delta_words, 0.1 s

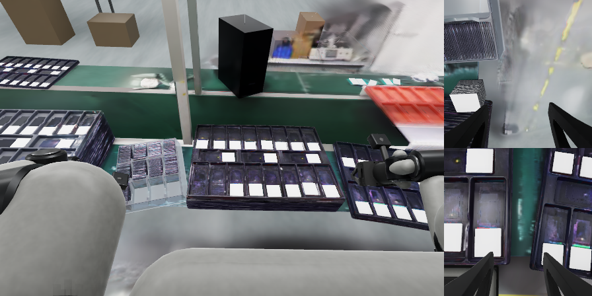R 442 541 403, 1 85 53, 100 0 -1, 47. L -360 578 327, -8 100 -1, 18 1 -98, 57. Base. Camera 656, 1 73 69, 100 -2 0

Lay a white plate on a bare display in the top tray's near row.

R right 0 open 1 L right 0 open 1 B510502499
